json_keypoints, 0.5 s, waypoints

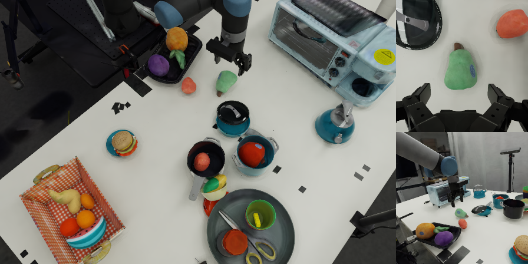R 537 38 97, 1 0 -100, -99 -12 -1, 85. Camera 928 -550 971, -31 34 -89, 74 67 0
{"arm": {"points": [536.8, 37.8, 216.9, 589.5, 44.3, 97.2, 485.4, 31.5, 96.6]}}

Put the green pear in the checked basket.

{"arm": {"points": [536.1, 34.4, 155.9, 588.1, 38.6, 35.8, 483.5, 30.4, 36.1]}}
